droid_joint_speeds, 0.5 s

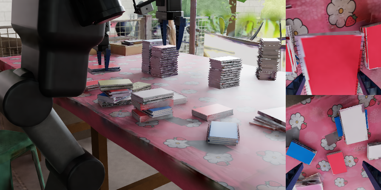R joints -112 -82 79 -127 67 -87 -1, 285 -181 273, 3 -1 -100, 29 96 0, 101. L joints -91 92 -95 -130 -90 -64 43, 283 275 124, 0 0 -100, 19 98 0, 80. Camera -411 -993 411, 56 78 -28, 81 -58 0

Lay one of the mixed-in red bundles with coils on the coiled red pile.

[-0.08, 0.14, 0.26, -0.14, 0.18, 0.26, 0.11, 0.00, 0.57, 0.12, 0.13, 0.67, 0.11, 0.25, 0.59, 0.39]
